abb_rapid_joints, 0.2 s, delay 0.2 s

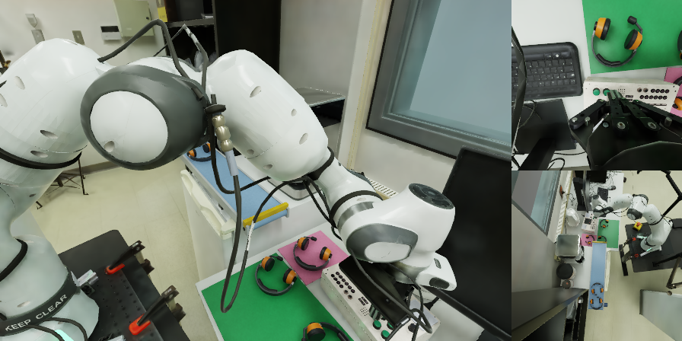R joints -37 50 -2 -87 4 136 -23, 541 -440 115, 0 2 -100, 29 96 2, 3. Camera 106 -503 697, 59 64 -50, 73 -68 -1
MoveAbsJ [-37.4,50.5,-2.4,-86.9,4.1,136.2,-23.4], vmax, fine, tool0;
g_MoveTo 2.6;

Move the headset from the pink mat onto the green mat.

MoveAbsJ [-27.7,45.5,-0.3,-95.9,0.2,140.6,-24.8], vmax, fine, tool0;
g_MoveTo 50.3;
